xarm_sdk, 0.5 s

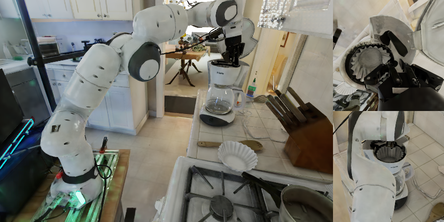R 691 391 295, 30 19 -94, 80 48 35, 31. Camera 330 -486 492, 1 88 -48, 100 -1 1
arm.set_servo_cartesian([690.7, 391.3, 294.8, 159.3, -0.4, 121.2])
arm.set_gripper_position(301)

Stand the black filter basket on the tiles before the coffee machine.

arm.set_servo_cartesian([691.3, 392.5, 300.3, 159.0, 0.4, 121.2])
